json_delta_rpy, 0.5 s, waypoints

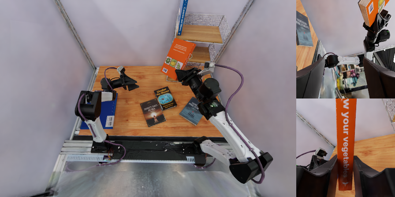R 338 -146 391, 92 37 11, 36 -71 -60, 21. L 365 107 247, 21 -97 14, -22 9 97, 61. Camera -114 11 864, 51 2 -86, 2 -100 -1

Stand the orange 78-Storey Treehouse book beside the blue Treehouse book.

{"right": {"position": {"x": 44.5, "y": -59.0, "z": 93.8}, "rotation": {"roll": -24.3, "pitch": -17.3, "yaw": -24.9}, "grip": 0.00}, "left": {"position": {"x": 0.8, "y": -0.1, "z": 0.9}, "rotation": {"roll": 0.0, "pitch": -0.2, "yaw": 0.0}}}
